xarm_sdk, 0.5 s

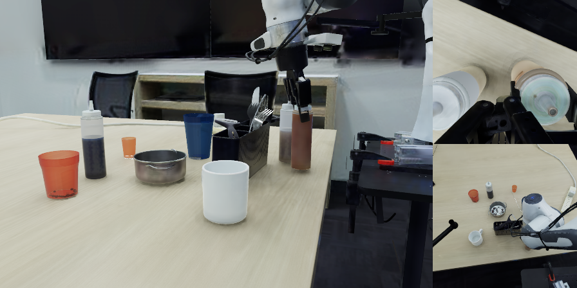R 320 249 134, -20 -12 -97, -47 88 -1, 41. Camera 144 1145 257, 40 -89 -21, -91 -41 0
arm.set_servo_cartesian([319.6, 248.7, 134.1, -179.4, -13.3, -151.9])
arm.set_gripper_position(396)

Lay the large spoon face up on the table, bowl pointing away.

arm.set_servo_cartesian([325.7, 254.3, 127.4, -179.7, -12.2, -151.9])
arm.set_gripper_position(656)
